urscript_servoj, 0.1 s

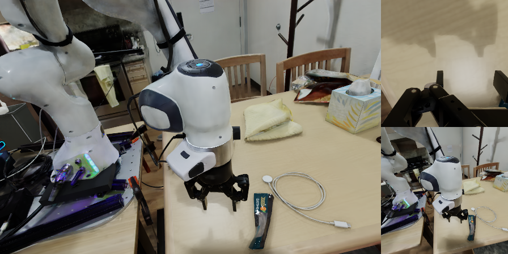R joints -37 20 -2 -144 5 164 68, 352 -291 54, 0 0 -100, 94 -35 0, 66. Camera 298 -599 480, 6 85 -52, 97 -17 -17
servoj([-0.6431, 0.3445, -0.0331, -2.5205, 0.0864, 2.8639, 1.1825])
rq_move(63)

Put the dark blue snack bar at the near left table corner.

servoj([-0.5889, 0.3547, -0.0609, -2.3977, 0.0625, 2.7504, 1.2874])
rq_move(64)
